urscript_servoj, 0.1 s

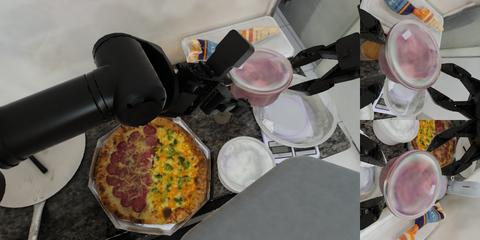R joints -118 -101 109 -121 -50 33 58, 398 -322 220, 31 62 -72, 91 -41 5, 56. L joints -98 24 -89 -107 100 45 12, 407 -180 218, 19 -71 -68, -97 -24 -3, 56. Camera 151 62 754, 39 -14 -91, -33 -94 0
servoj([-2.0584, -1.7616, 1.9048, -2.1177, -0.8673, 0.5728, 1.0145]) # right
rq_move(99) # right
servoj([-1.7026, 0.4221, -1.5511, -1.8736, 1.7386, 0.7792, 0.2020]) # left
rq_move(100) # left

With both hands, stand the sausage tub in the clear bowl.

servoj([-1.9965, -1.7923, 1.8716, -2.1102, -0.8539, 0.5260, 1.0435]) # right
rq_move(102) # right
servoj([-1.6877, 0.3832, -1.5523, -1.8666, 1.7445, 0.7634, 0.2337]) # left
rq_move(104) # left
